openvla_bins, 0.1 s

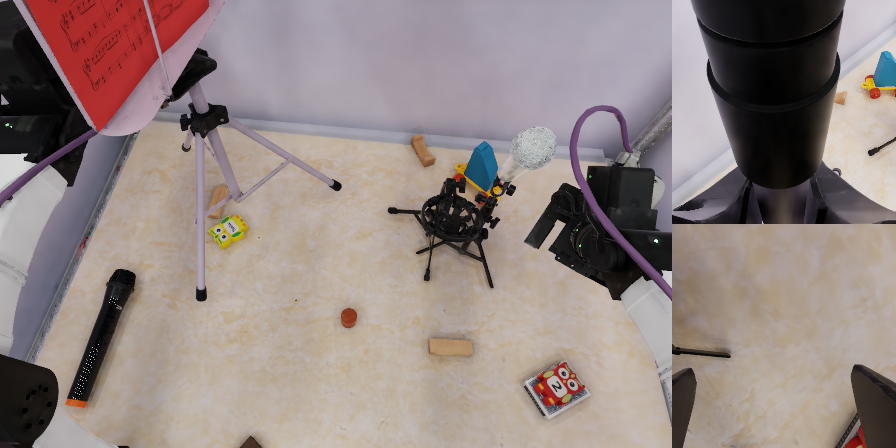R 368 42 680, 37 -9 93, 82 50 -28, 85. L -179 -222 574, 78 -54 33, 63 67 -38, 17. Camera 797, 0 -49 -87

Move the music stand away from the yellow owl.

128 128 128 128 128 128 255 129 128 127 128 128 128 0
